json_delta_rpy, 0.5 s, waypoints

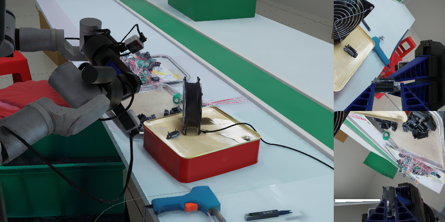R 356 50 160, 59 72 -37, -77 37 -53, 11. L 361 69 164, 20 -97 -16, -62 -25 75, 33. Camera 61 -1053 603, 31 86 -41, 94 -34 0

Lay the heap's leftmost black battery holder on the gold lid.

{"right": {"position": {"x": -0.6, "y": 1.2, "z": 1.9}, "rotation": {"roll": 0.3, "pitch": -0.1, "yaw": 0.1}, "grip": 0.00}, "left": {"position": {"x": 0.1, "y": 0.0, "z": 0.0}, "rotation": {"roll": 0.1, "pitch": 0.0, "yaw": 0.1}, "grip": 0.51}}
